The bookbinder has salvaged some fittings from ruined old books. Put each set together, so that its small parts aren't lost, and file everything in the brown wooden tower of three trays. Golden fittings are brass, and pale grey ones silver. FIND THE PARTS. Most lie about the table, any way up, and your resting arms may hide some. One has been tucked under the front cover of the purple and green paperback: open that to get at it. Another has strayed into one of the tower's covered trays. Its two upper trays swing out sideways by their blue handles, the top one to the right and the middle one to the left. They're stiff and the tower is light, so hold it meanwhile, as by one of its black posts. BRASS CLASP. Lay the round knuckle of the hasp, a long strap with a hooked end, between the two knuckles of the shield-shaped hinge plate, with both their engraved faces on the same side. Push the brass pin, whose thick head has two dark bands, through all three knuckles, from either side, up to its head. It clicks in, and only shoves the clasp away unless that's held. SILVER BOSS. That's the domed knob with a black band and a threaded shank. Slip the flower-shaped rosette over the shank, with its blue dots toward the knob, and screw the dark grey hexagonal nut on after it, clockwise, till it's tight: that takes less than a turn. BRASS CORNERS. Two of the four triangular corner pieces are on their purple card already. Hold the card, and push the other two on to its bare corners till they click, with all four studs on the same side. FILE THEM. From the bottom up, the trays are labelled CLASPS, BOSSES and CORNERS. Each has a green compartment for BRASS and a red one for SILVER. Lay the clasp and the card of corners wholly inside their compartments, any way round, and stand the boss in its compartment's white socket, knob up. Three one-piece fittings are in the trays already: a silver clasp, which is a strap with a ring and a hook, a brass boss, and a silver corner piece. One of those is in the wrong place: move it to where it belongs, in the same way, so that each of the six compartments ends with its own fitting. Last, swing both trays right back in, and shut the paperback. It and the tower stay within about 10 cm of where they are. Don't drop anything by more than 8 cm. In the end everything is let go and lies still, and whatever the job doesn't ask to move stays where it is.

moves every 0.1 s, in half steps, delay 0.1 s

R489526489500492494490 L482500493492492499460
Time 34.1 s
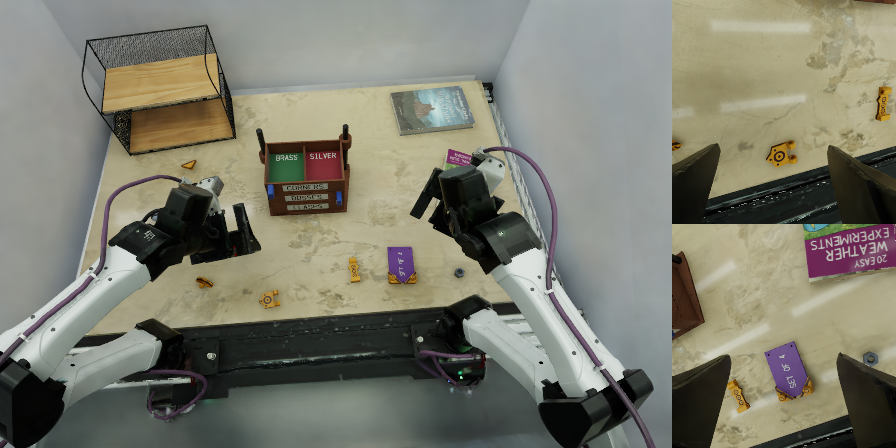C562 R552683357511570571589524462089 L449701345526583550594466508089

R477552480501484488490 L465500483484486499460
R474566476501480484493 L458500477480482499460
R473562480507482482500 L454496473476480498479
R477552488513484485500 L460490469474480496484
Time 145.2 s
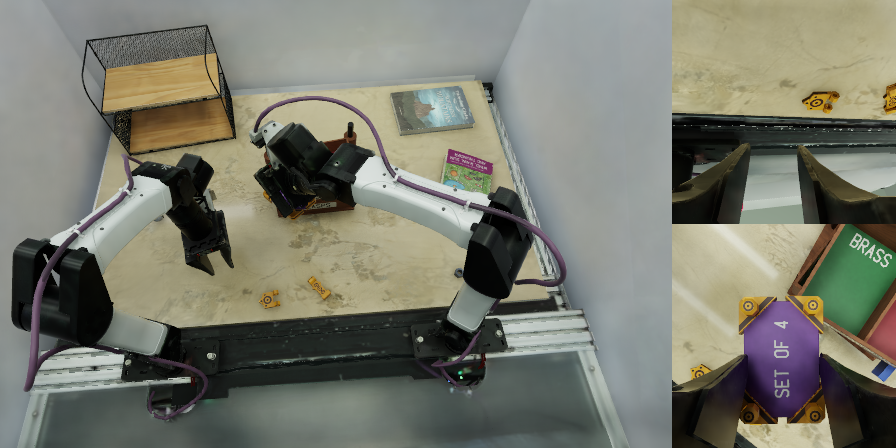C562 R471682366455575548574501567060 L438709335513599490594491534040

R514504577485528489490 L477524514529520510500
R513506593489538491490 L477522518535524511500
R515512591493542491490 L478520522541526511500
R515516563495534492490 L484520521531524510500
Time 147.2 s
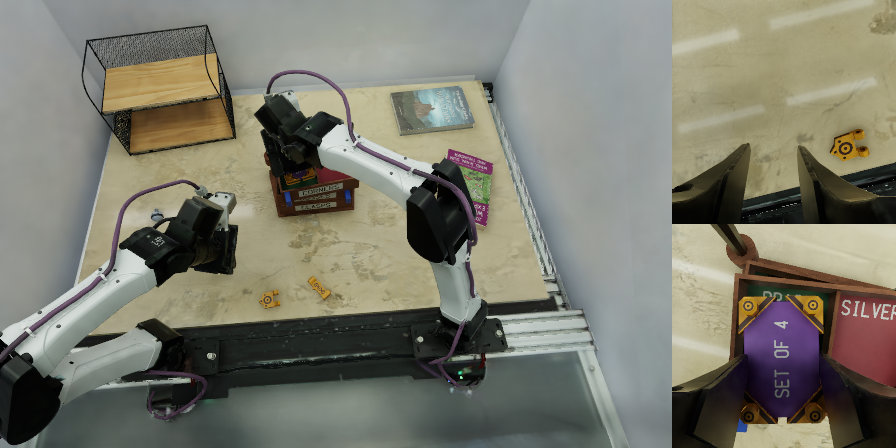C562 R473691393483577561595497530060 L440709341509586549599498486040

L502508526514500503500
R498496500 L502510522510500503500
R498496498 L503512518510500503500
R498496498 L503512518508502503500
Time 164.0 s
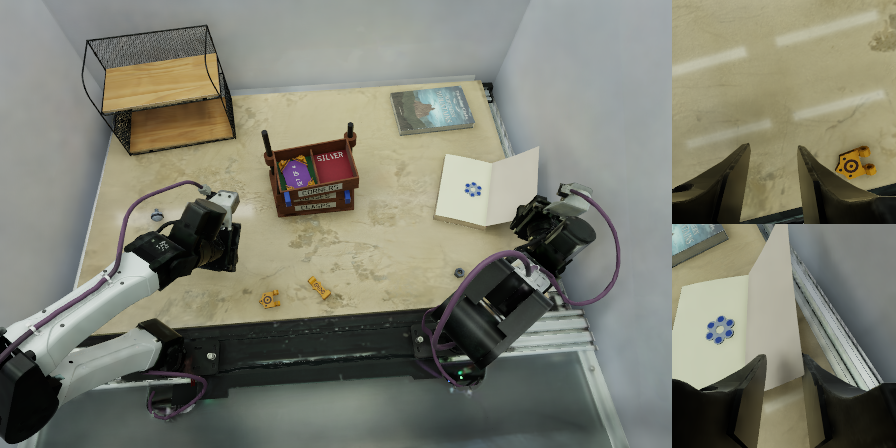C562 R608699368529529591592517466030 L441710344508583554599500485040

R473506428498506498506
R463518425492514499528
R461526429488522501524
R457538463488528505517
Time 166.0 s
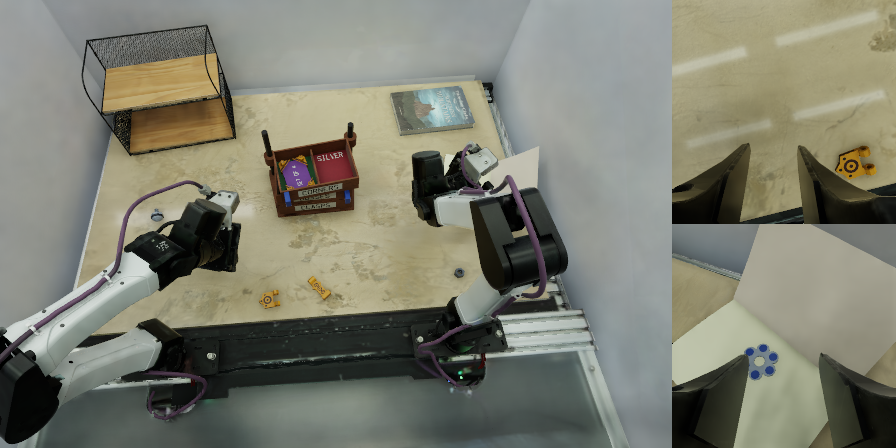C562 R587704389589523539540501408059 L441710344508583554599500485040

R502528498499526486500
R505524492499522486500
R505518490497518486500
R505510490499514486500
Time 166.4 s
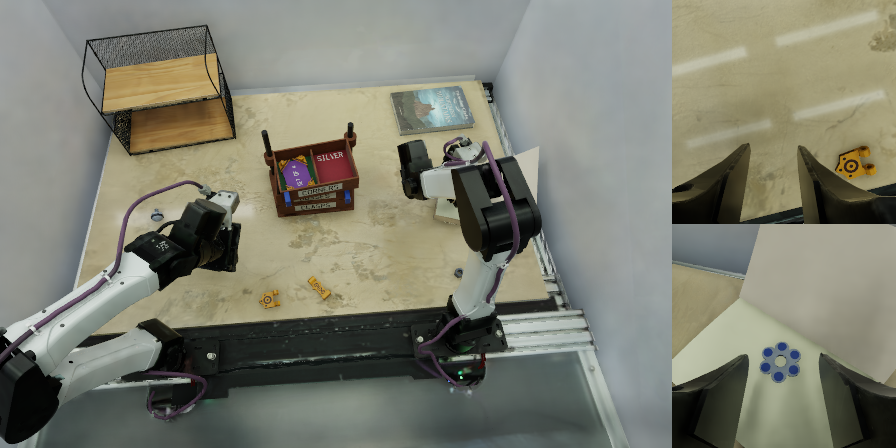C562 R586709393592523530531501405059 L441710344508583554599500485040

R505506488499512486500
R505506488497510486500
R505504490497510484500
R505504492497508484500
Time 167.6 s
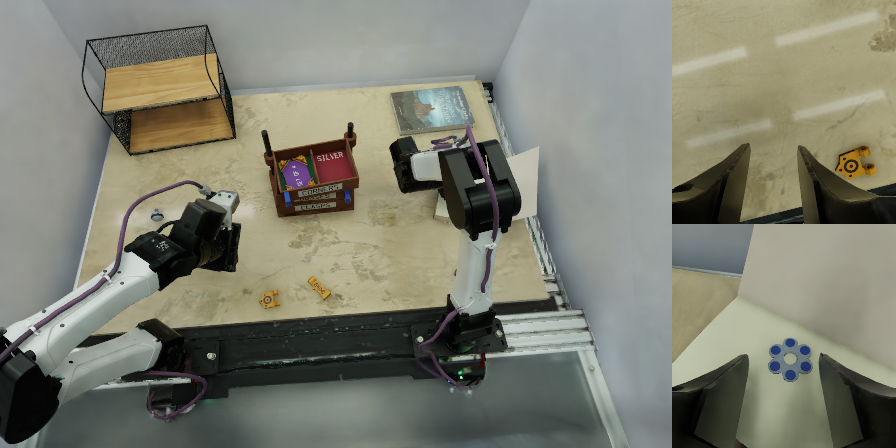C562 R586711395595519524524500403059 L441710344508583554599500485040

R503496488496500494500
R503498492
R502500496
hold
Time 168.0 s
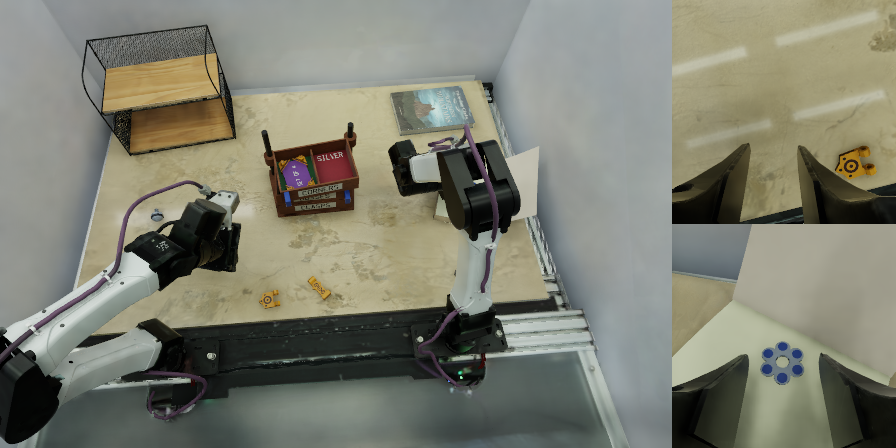C562 R587711393596516523524498403059 L441710344508583554599500485040

hold
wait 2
R508504505
R516508507502502500500
R523512510
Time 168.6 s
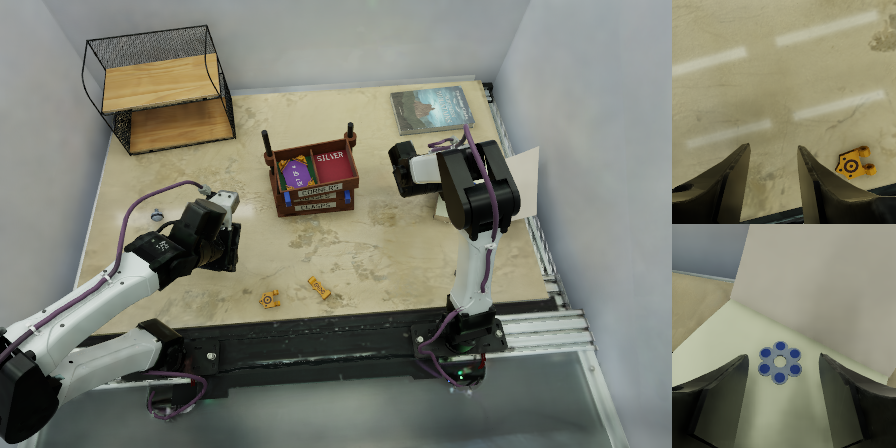C562 R587712392596516524525496403059 L441710344508583554599500485040

R525508518506504500500
R527508518508504501500
R525508520508504501500
R517514515506502500500
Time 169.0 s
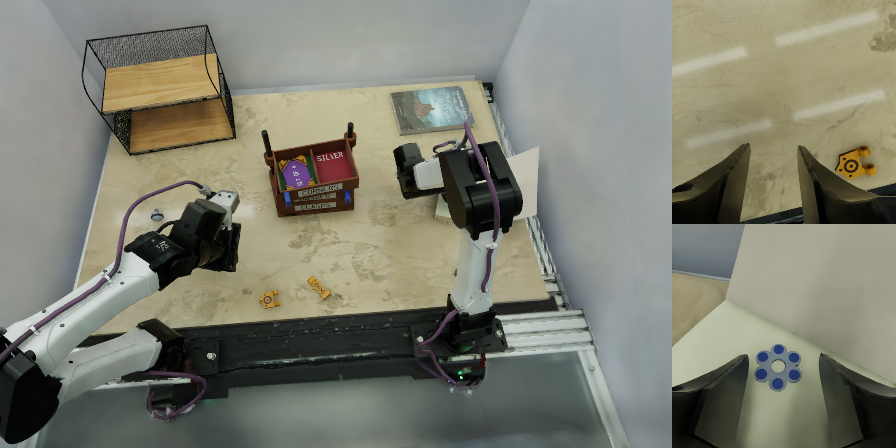C562 R590714393596516523524498403059 L441710344508583554599500485040

R511516513
R509514511
R508522507
R508526503
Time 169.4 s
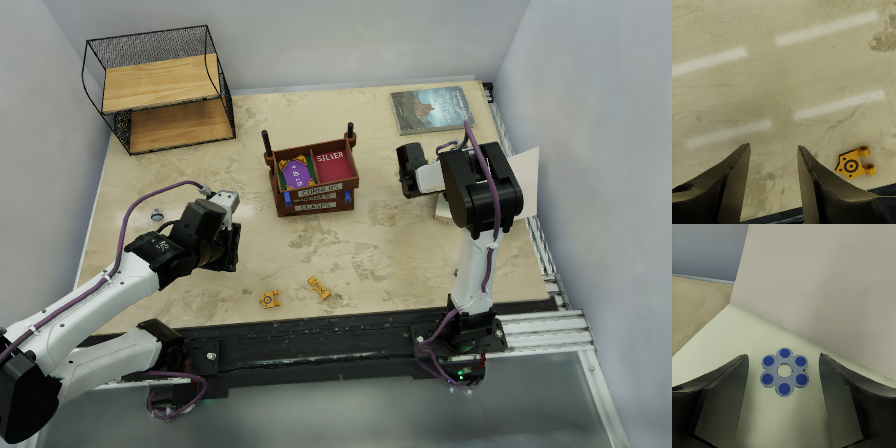C562 R590714395596515524524501403059 L441710344508583554599500485040

R510528501
R510524501
R510520501
R510518503
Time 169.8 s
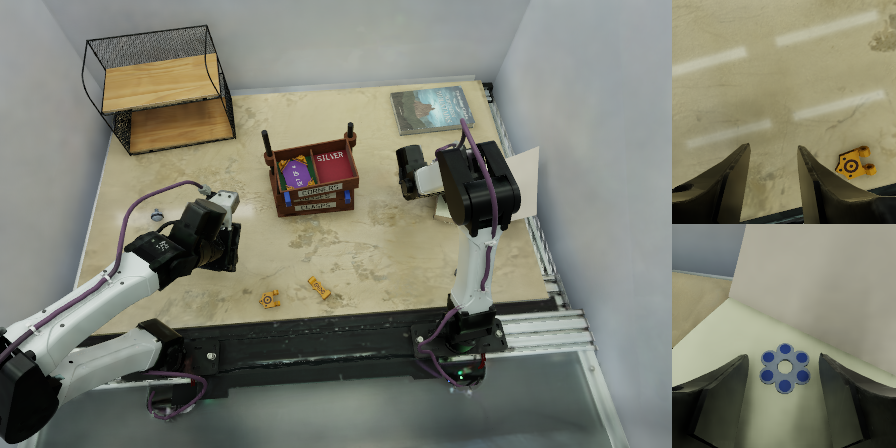C562 R590716395596515524524500403059 L441710344508583554599500485040

R510520501
R510520501
R510518499
R510516501
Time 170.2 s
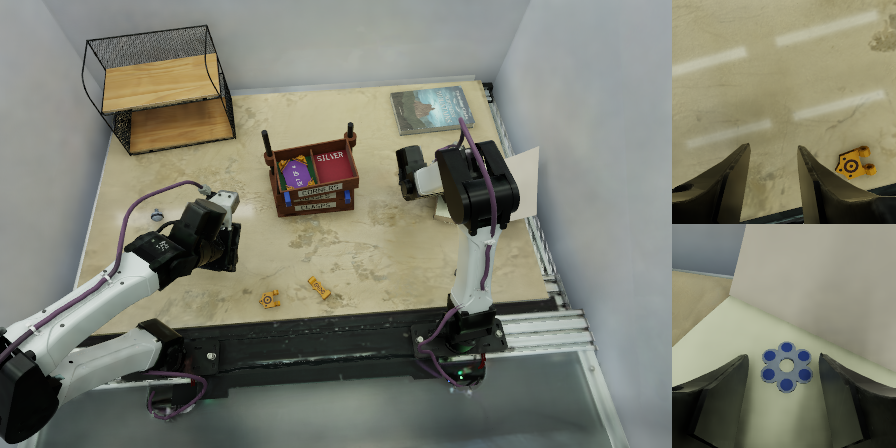C562 R590717395596515524524501403059 L441710344508583554599500485040

R510514501
R510514501
R510514501
R508512499
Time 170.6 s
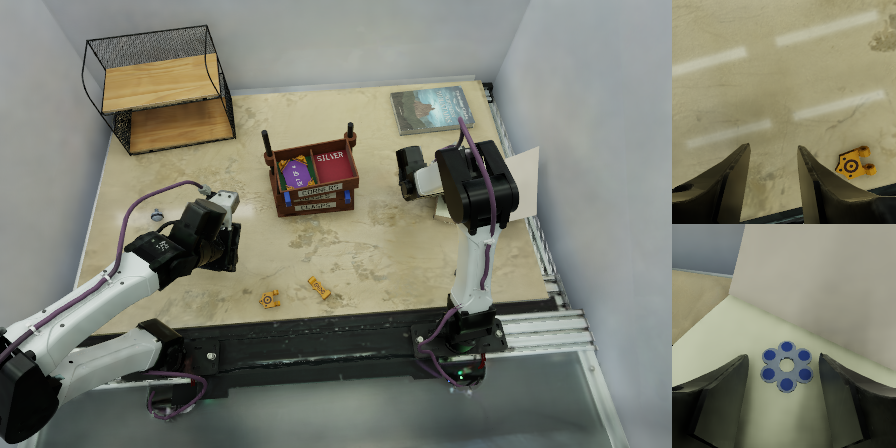C562 R590718395596515523524500403059 L441710344508583554599500485040

R504506500
hold
hold
R504504502
R506504502
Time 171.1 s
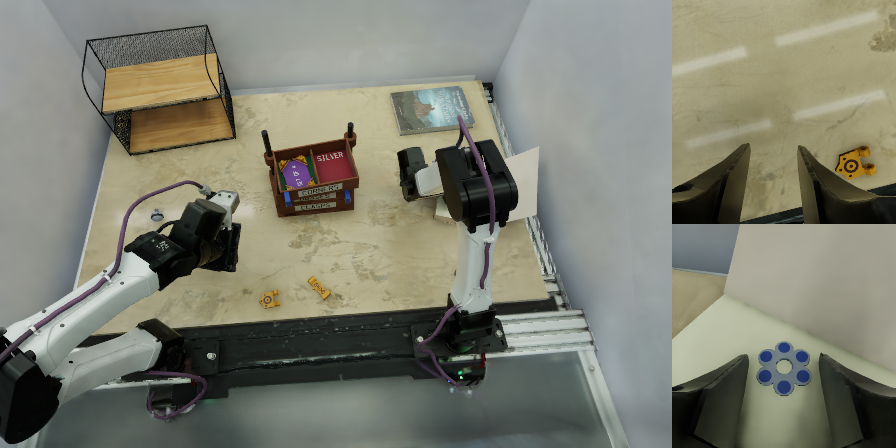C562 R591718395596515523523500403059 L441710344508583554599500485040

R506504502500500502460
R502504500498500502460
R500504500498500502460
R498504500498498502460
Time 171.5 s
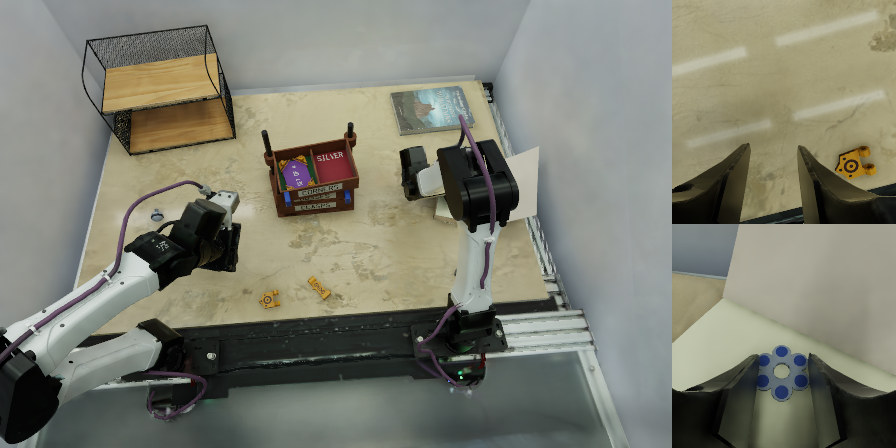C562 R592718395596515522522500402042 L441710344508583554599500485040

R498504500498498502460
R498504502498498502460
R494494500
R492484499
R488474499
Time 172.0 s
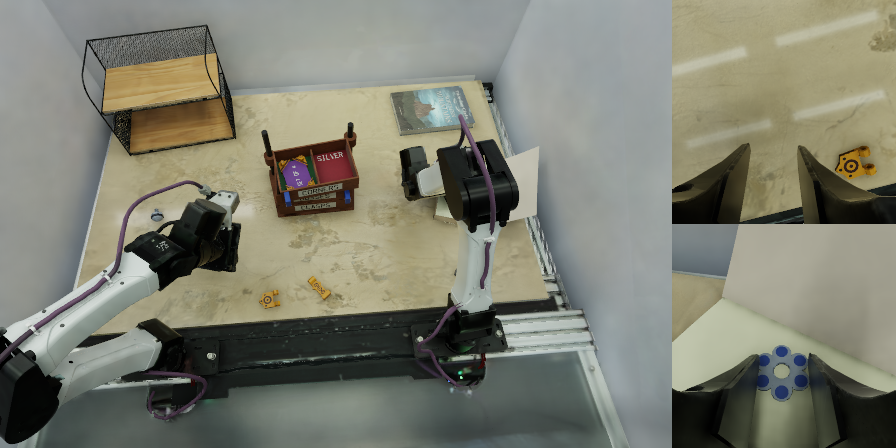C562 R592718395596515522522500402042 L441710344508583554599500485040

R484464499
R482454499
R482446501
R481448507510498503490
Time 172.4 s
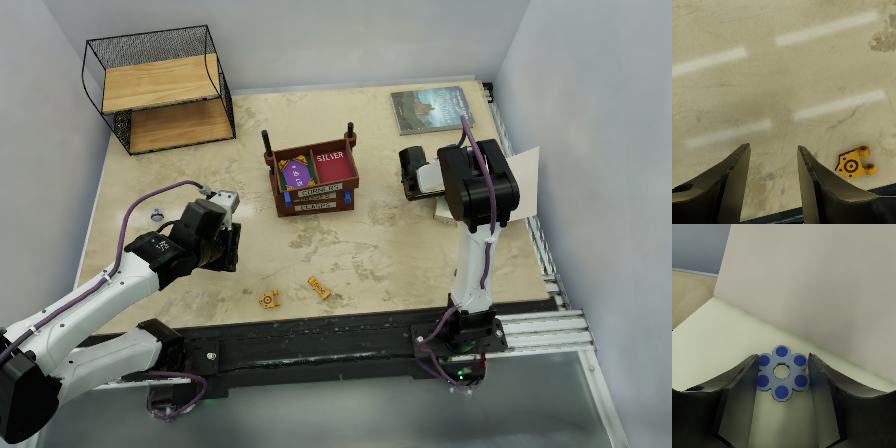C562 R592717393597515520521493402042 L441710344508583554599500485040

R481454511512498503490
R485464511512498503490
R485468513512498503490
R485470515514498503490
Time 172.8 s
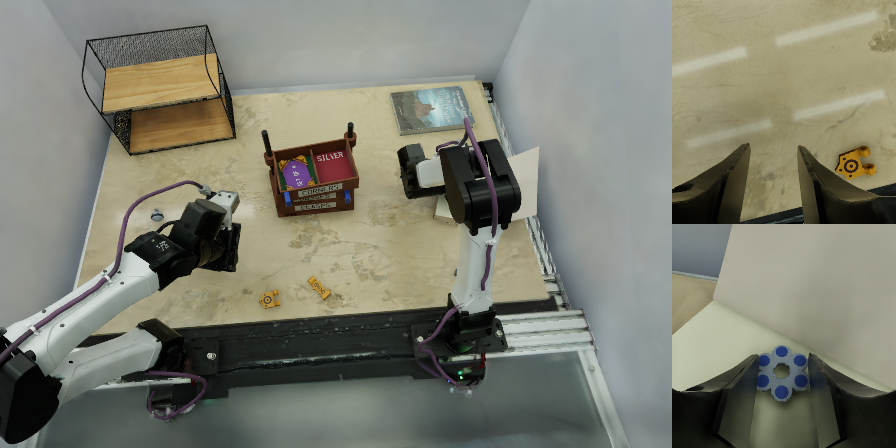C562 R592716392597515519521493402042 L441710344508583554599500485040

R485468517514496503490
R487472515514496503490
R491478509510498503490
R498490506
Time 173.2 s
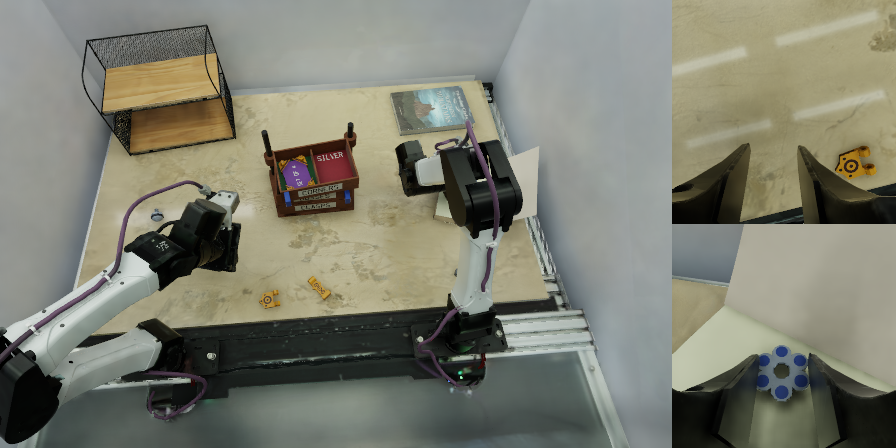C562 R590711394596516522522500402042 L441710344508583554599500485040

hold
R500506500
R500506500
R500506500
R500506500
R500506498
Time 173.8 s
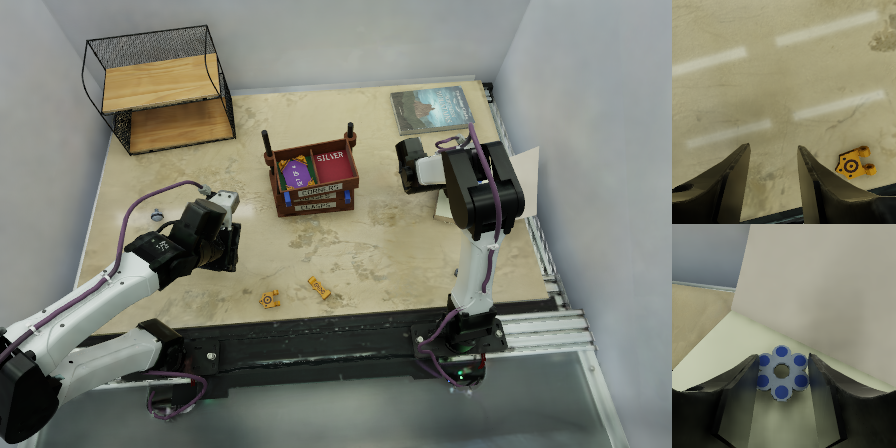C562 R590711395596516522522500402042 L441710344508583554599500485040

R500508498
R500508498
R500508498
R500506500
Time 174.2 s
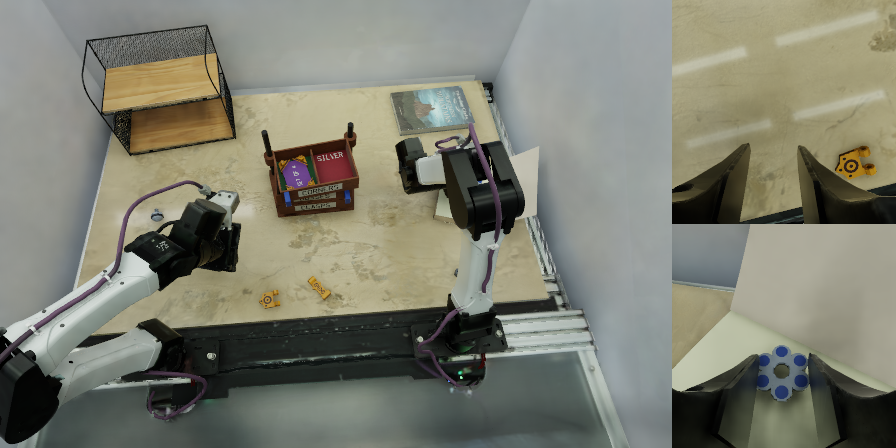C562 R590711394596516522522500402042 L441710344508583554599500485040

R500506500
hold
hold
hold
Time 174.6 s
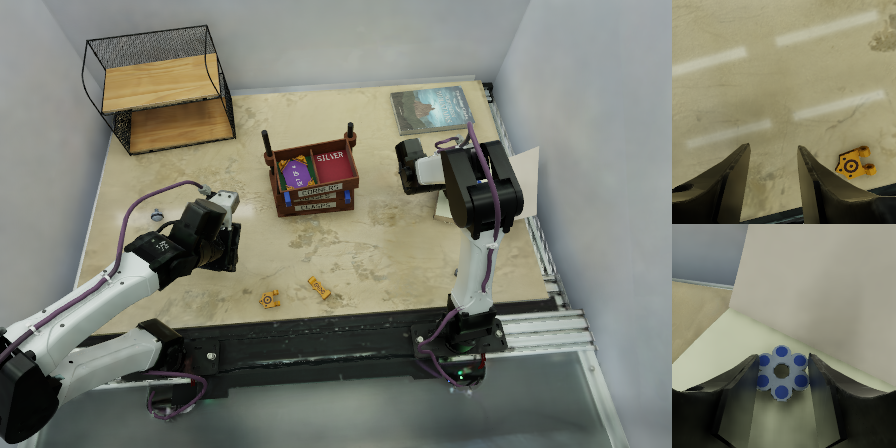C562 R590712394596516522522499402042 L441710344508583554599500485040

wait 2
R481500485491494509490
R462500469483490519490
R443500452472484528490
R434492443469482534490
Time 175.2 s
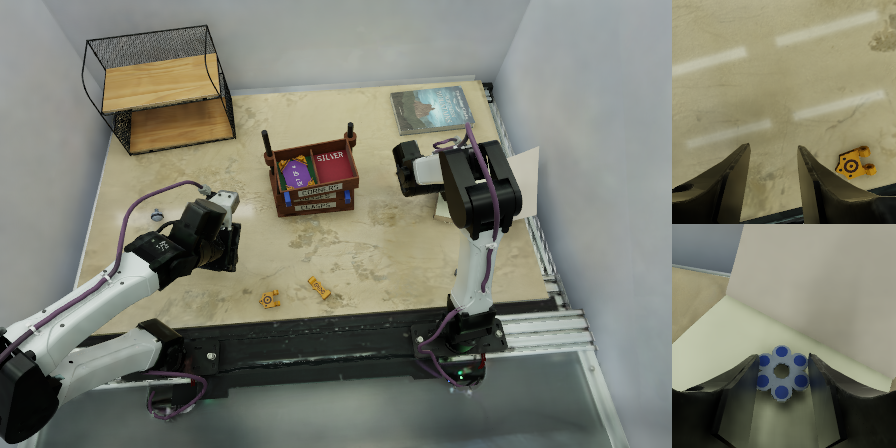C562 R586714392594523524526493404042 L441710344508583554599500485040

R436486437469484536490
R439488435467484538490
R445496436463484537490
R447500436459484537490
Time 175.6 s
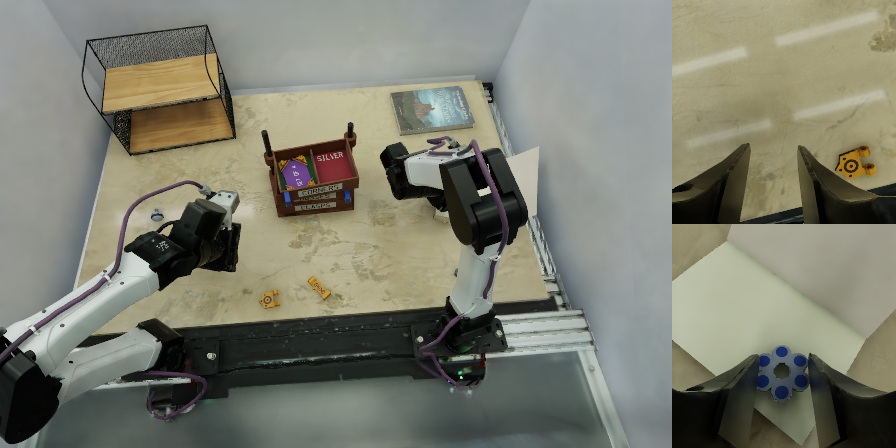C562 R575714386586542528537486408042 L441710344508583554599500485040

R452498440459482537490
R454498443457480537490
R454496448457478539490
R453494450457476539490
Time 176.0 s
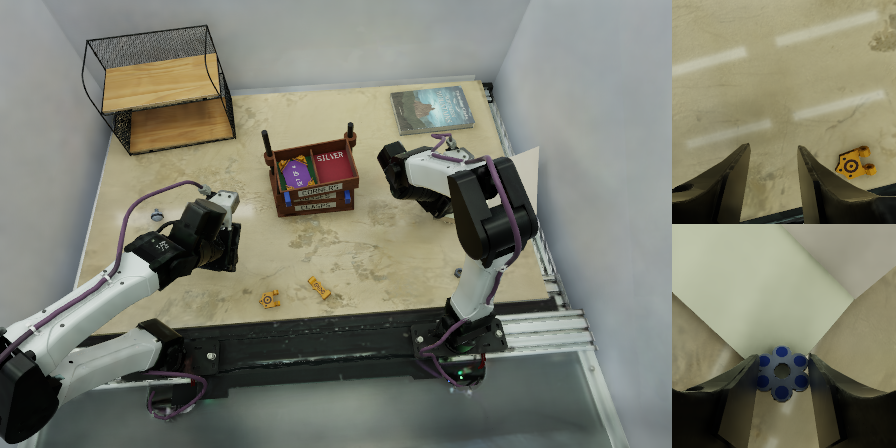C562 R569715379575561524546478414042 L441710344508583554599500485040

R451494452457474539490
R451494452459474539490
R451494450459474539490
R451494450459476539490
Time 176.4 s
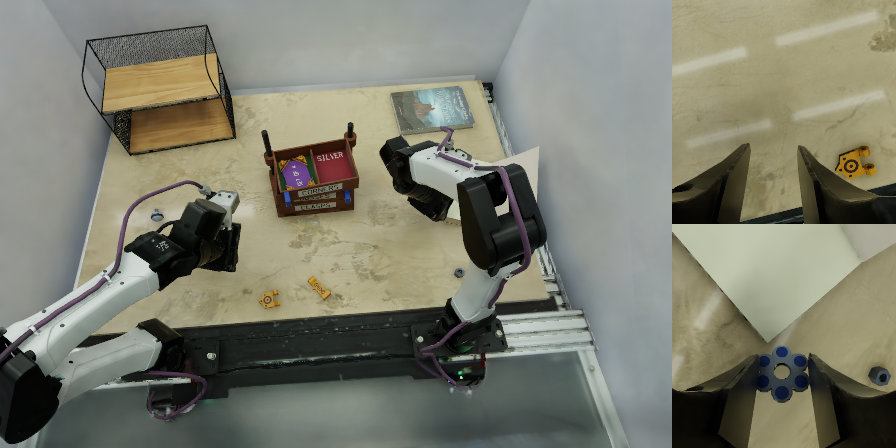C562 R561717374560578518559472424042 L441710344508583554599500485040

R453492452459476541490
R451490452461476541490
R453492450461476541490
R458494449461476541490
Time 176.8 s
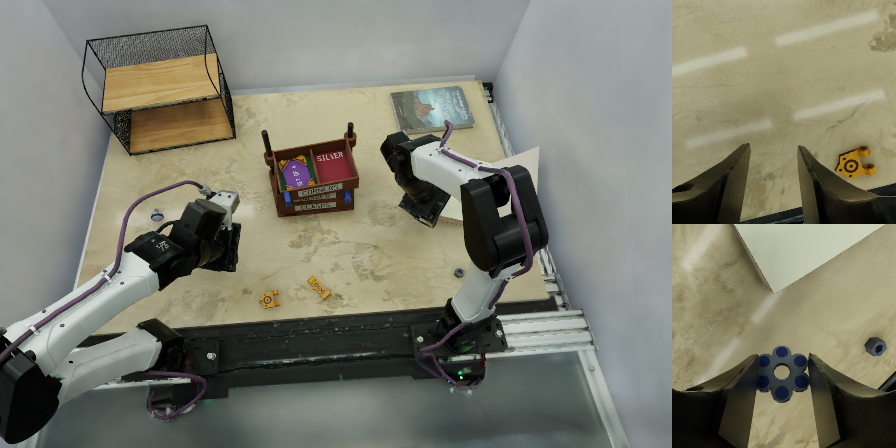C562 R553718368544590508571471436042 L441710344508583554599500485040

R458496449461476541490
R457498451461476541490
R455500453459476541490
R455504451459476541490
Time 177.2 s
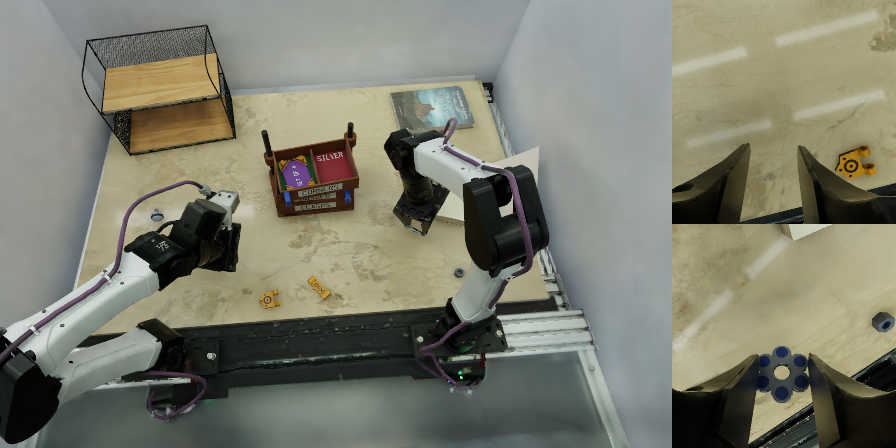C562 R546719362526596497582476448042 L441710344508583554599500485040

R456508449457476543490
R456508447457476543490
R456506449457476543490
R455504451459476543490
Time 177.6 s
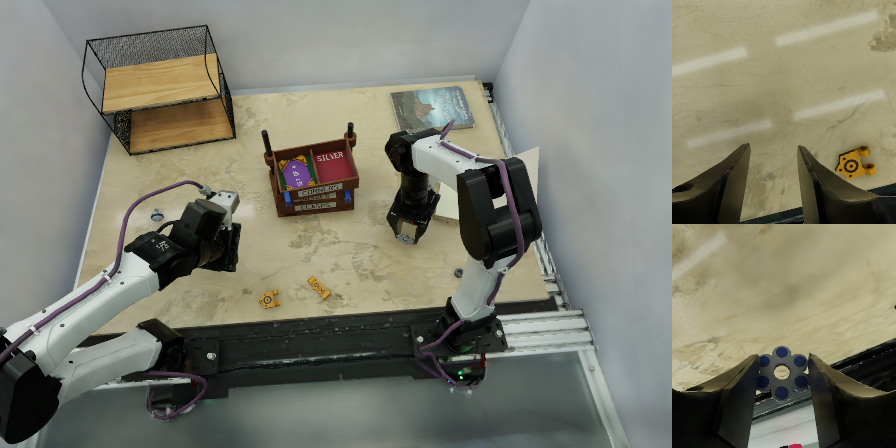C562 R539722356511597480590482460042 L441710344508583554599500485040

R457504453461478543490
R459504453463480541490
R473500464472486532490
R482506475480490523490
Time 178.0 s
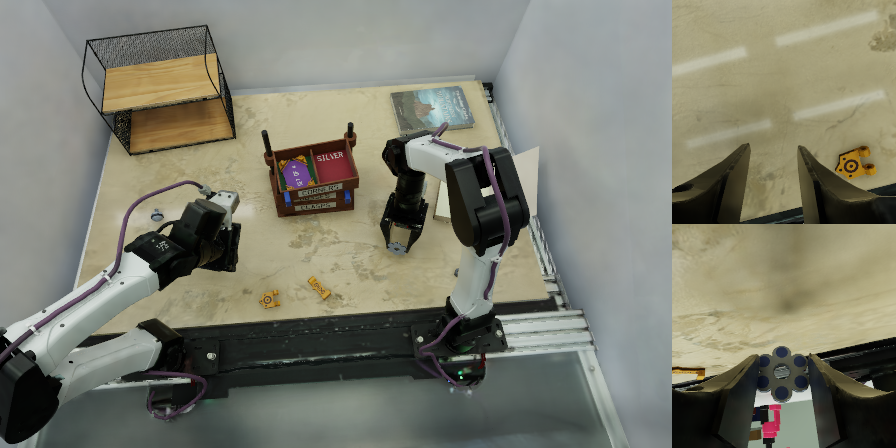C562 R533725351498594465595491471042 L441710344508583554599500485040

R489508481487494517490
R493512485491496513490
R495514488493498512490
R497516490493498510490
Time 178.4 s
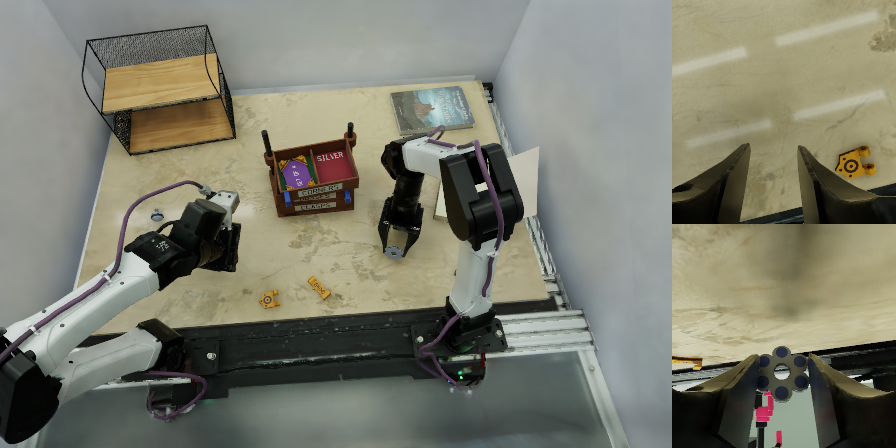C562 R531726350495592462596494474042 L441710344508583554599500485040

R499518486493500508490
R501518484493500508490
R501518484493500508490
R501518482494500506490
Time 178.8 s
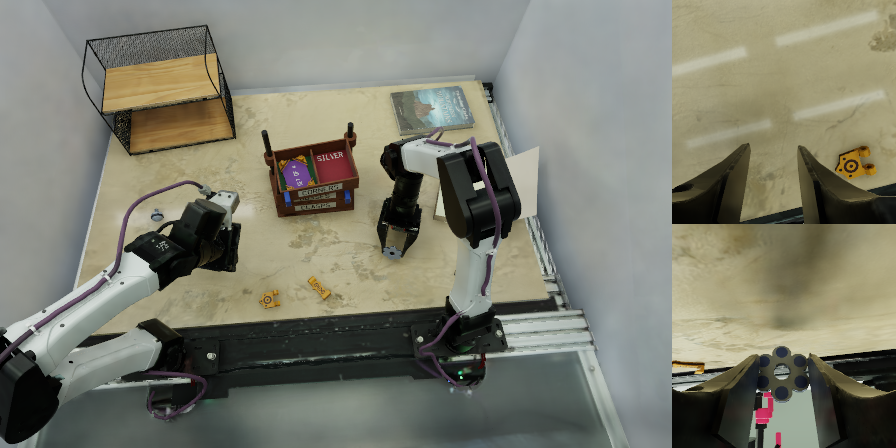C562 R531728350495592462596495474042 L441710344508583554599500485040

R501516482492500505490
R503512480492500505490
R503508480492500505490
R503504480492500505490
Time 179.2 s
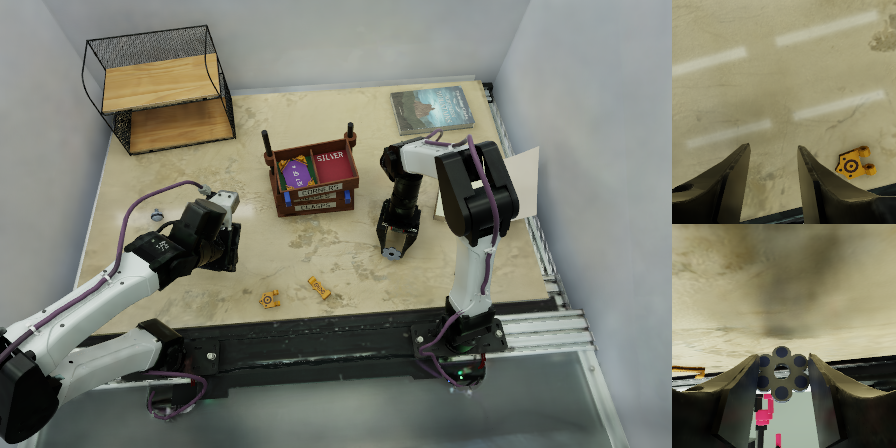C562 R531730351495592462596495474042 L441710344508583554599500485040

R504504478492500505490
R504504478492500505490
R503502482494500506490
R503500490
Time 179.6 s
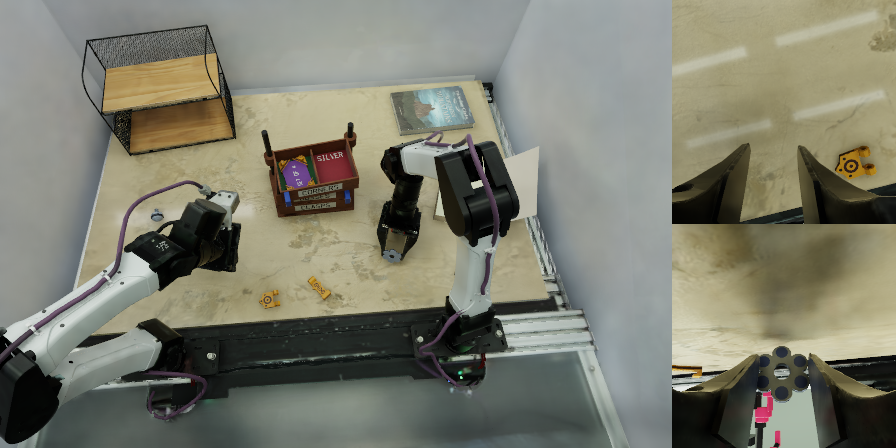C562 R531730348493591460596495474042 L441710344508583554599500485040

hold
hold
hold
hold
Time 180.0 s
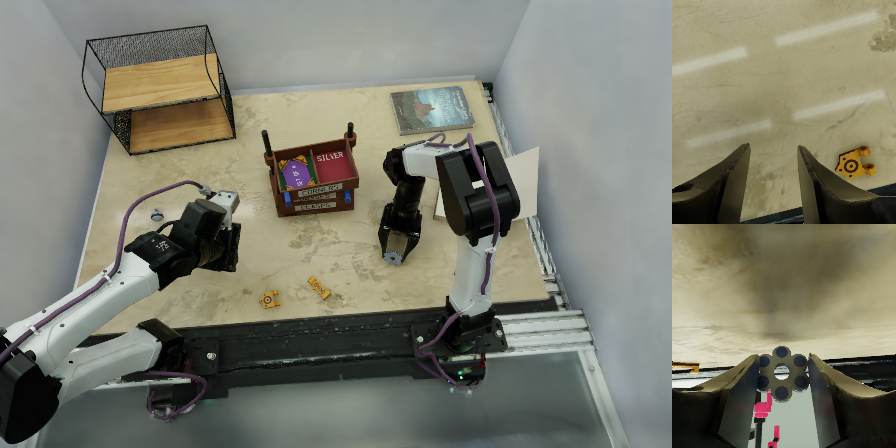C562 R531730348492591459597497474042 L441710344508583554599500485040

R500500500500500498519
R500500500500500498519
R500498500500500498518
hold
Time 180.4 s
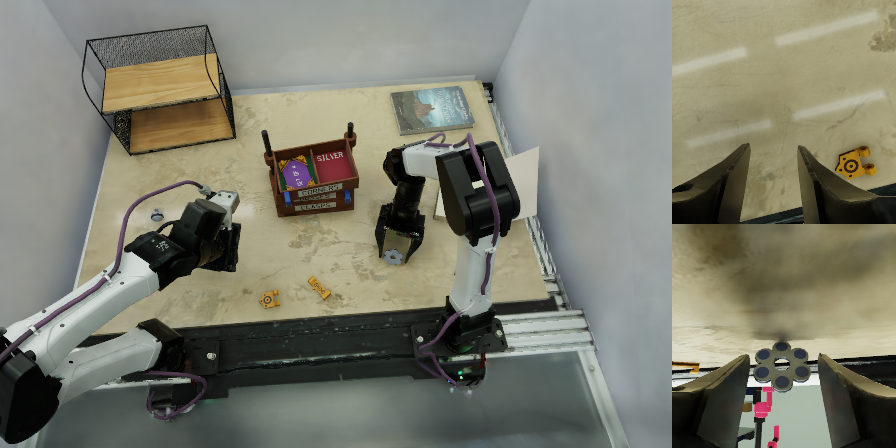C562 R531730348492591459597497474060 L441710344508583554599500485040

hold
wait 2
R500472504502498500500
R499446508506496502500
R497422518513490509500
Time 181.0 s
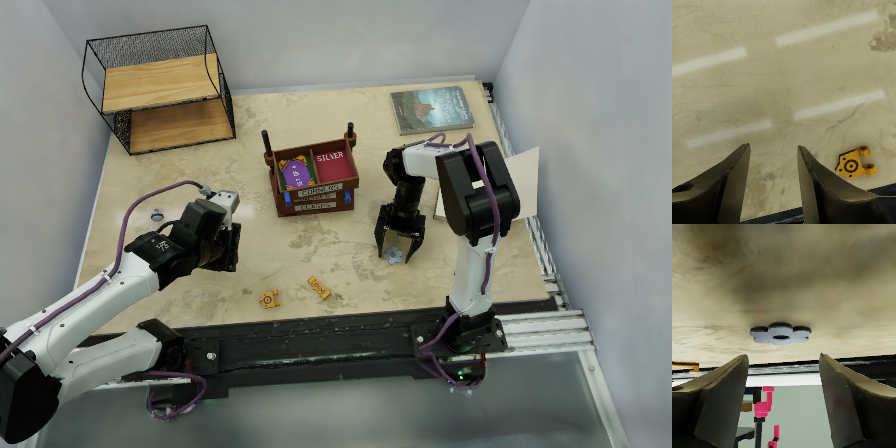C562 R531729347492590458596496474060 L441710344508583554599500485040

R492406533523484514500
R489402543531474520500
R487406547534468525500
R487410545534464527500
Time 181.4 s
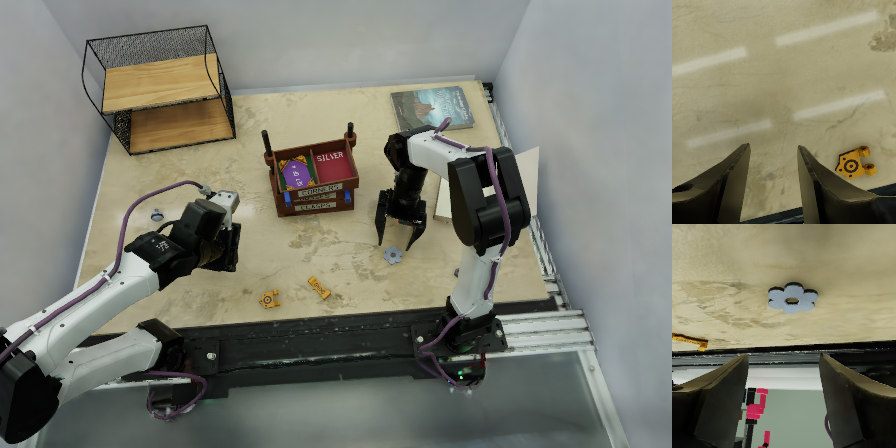C562 R530717354489594469598506482060 L441710344508583554599500485040

R487412545536462529500
R484410549538462529500
R482410551540462531500
R484418549538464529500 L527498512504496500500
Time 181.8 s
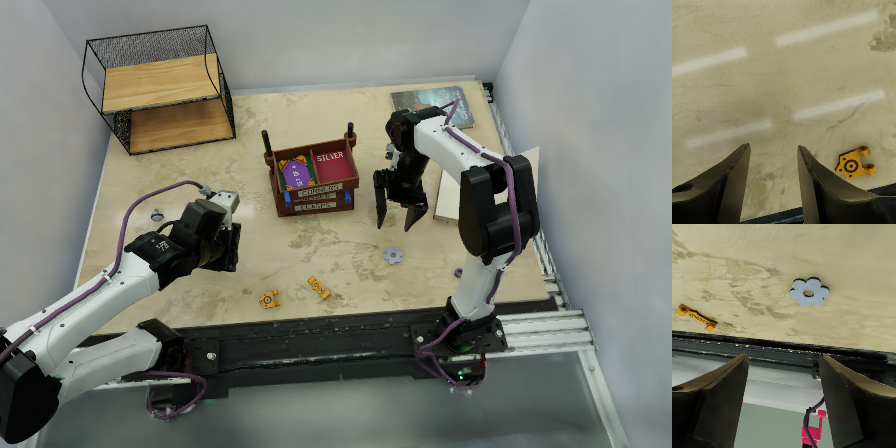C562 R527706360482597482598519500060 L441710344508583554599500485040

R487426545534468527500 L554496526508492501500
R487434539532470524500 L576494536512490499500
R487440539532472524500 L586482552518484497500
R485444541532472526500 L588472563525480494500
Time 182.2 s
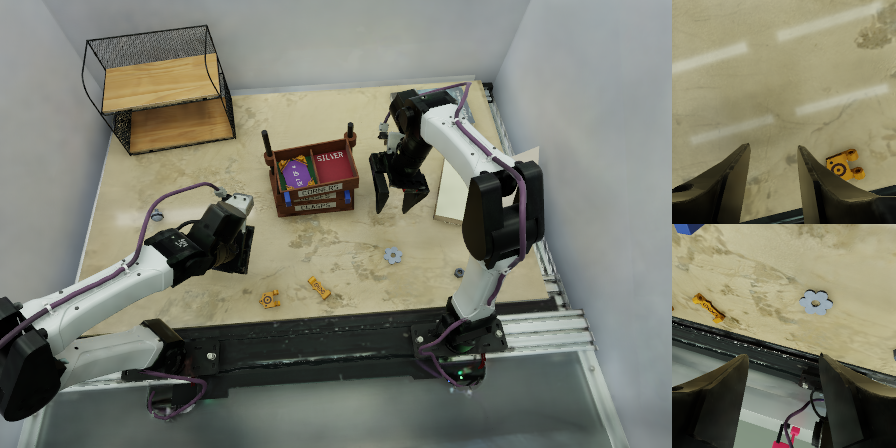C562 R525698365474596490595527516060 L449713345506584553599503484040

R485446543534474527500 L586468564527478494500
R485452547536474527500 L586472562527478494500
R482456551538472527500 L586472560524478496500
R480458555540472527500 L584474558524478496500
